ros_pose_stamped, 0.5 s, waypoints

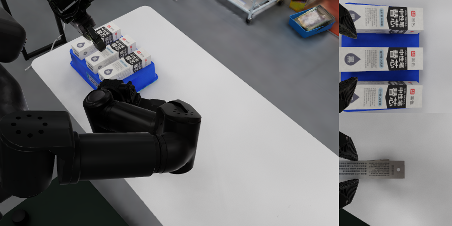R 326 -93 59, 9 -17 -98, -87 -50 0, 34. L 444 261 162, 25 -1 -97, -4 -100 0, 69. Camera -43 -610 1064, 42 43 -80, 72 -69 1
right_pose: {position: {x: 0.3262, y: -0.0933, z: 0.0585}, orientation: {x: 0.861, y: -0.499, z: 0.083, w: 0.050}}
right_gripper: {position: 0.0339}
left_pose: {position: {x: 0.4441, y: 0.2605, z: 0.1622}, orientation: {x: 0.992, y: -0.018, z: 0.128, w: 0.001}}
left_gripper: {position: 0.0695}

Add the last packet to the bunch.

right_pose: {position: {x: 0.3124, y: -0.0698, z: 0.0305}, orientation: {x: 0.877, y: -0.471, z: 0.085, w: 0.045}}
right_gripper: {position: 0.0283}
left_pose: {position: {x: 0.4442, y: 0.2607, z: 0.1621}, orientation: {x: 0.992, y: -0.019, z: 0.128, w: 0.001}}
left_gripper: {position: 0.0693}
